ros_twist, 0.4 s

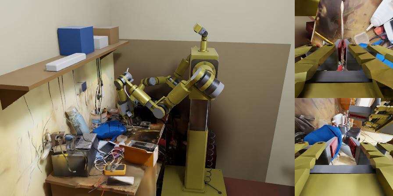R 529 74 167, 28 84 -46, -2 48 87, 29. L 474 164 152, -11 -39 -92, 77 55 -32, 4. Camera 126 1768 928, 13 -93 -34, -99 -14 0

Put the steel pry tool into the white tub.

right_twist: {linear: {x: -0.047, y: 0.026, z: -0.003}, angular: {x: 0.21, y: 0.26, z: -0.05}}
right_gripper: {position: 0.030}
left_twist: {linear: {x: 0.000, y: 0.000, z: 0.000}, angular: {x: 0.00, y: 0.00, z: 0.00}}
left_gripper: {position: 0.000}
